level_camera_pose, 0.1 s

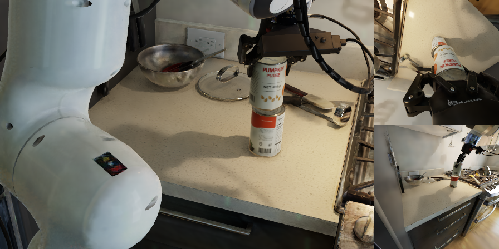R 170 496 994, -5 94 34, -99 -2 -12, 76. Camera 698, 0 53 85, 100 0 0
R542624498495594534401498488076

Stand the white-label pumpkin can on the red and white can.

R545628501496594534401500488036
